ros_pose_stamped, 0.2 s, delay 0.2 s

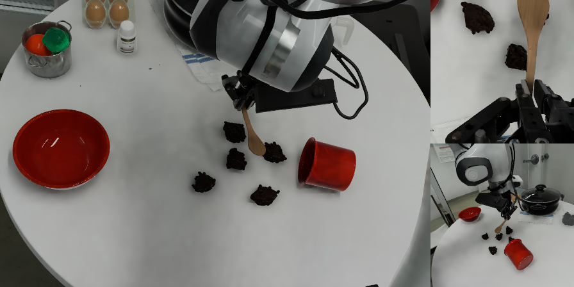R 610 -34 100, 13 10 -99, -19 98 7, 9. Camera 1 197 862, 55 -18 -81, -10 -98 15
pose: {position: {x: 0.6095, y: -0.0342, z: 0.1004}, orientation: {x: -0.091, y: 0.993, z: 0.043, w: 0.067}}
gripper: {position: 0.0091}

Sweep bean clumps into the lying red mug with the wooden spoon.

pose: {position: {x: 0.6384, y: -0.1130, z: 0.0982}, orientation: {x: 0.296, y: 0.955, z: 0.005, w: 0.035}}
gripper: {position: 0.0001}
